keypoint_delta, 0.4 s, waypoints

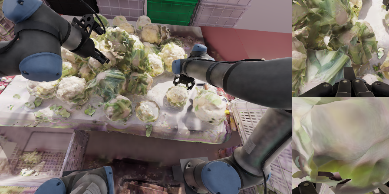R 286 738 482, -14 94 -32, -92 0 39, 70. L -158 413 420, 37 85 37, 71 0 -70, 0. Camera 757, 4 87 49, 100 -5 0

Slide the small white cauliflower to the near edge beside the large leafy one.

R461501435515500507508500485 L500500500503500497497500503
